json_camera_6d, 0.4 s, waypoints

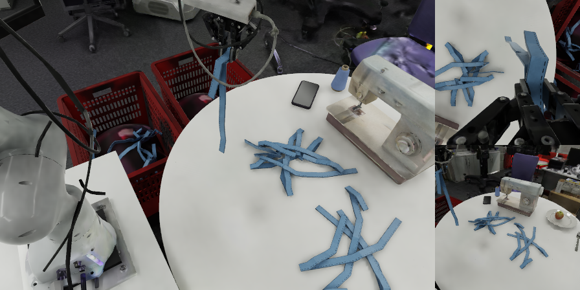R 25 -212 707, -5 63 78, -87 -40 27, 20. Camera 843, 0 -64 -77
{"arm": {"position": [0.025, -0.212, 0.707], "rotation": [-0.481, 0.664, -0.572, -0.875, -0.404, 0.267], "gripper": 0.020}}

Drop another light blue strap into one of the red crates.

{"arm": {"position": [-0.082, -0.292, 0.775], "rotation": [-0.442, 0.650, -0.618, -0.889, -0.409, 0.205], "gripper": 0.000}}
